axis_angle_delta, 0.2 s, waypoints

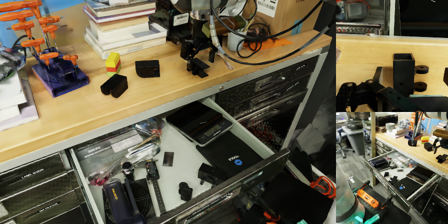R 571 -251 384, -3 1 -100, 20 98 0, 85. Camera 72 370 842, 56 -52 -64, -69 -73 0

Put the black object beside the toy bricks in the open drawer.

position: 0.2 -0.1 -2.2; rotation: -0.28 -0.83 0.47 1.8
